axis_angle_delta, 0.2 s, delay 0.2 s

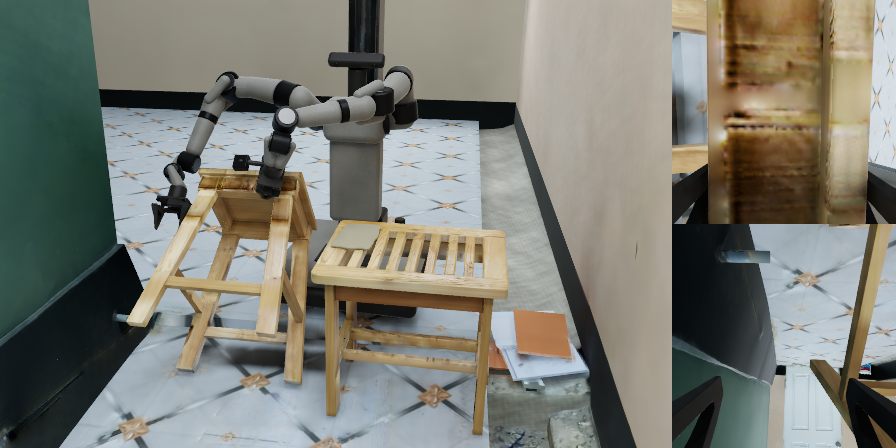R 328 -521 -205, 71 3 -70, -6 100 -2, 75. L 346 -182 -40, -61 -40 -69, -73 -5 68, 75. Camera 2079 452 510, -91 -23 -34, -24 97 0

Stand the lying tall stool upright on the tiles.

right position: -3.3 0.7 -7.8; rotation: 0.22 -0.97 -0.09 10.5; gripper: 7.6
left position: 0.8 0.1 0.3; rotation: 0.44 0.46 -0.77 0.7; gripper: 3.2
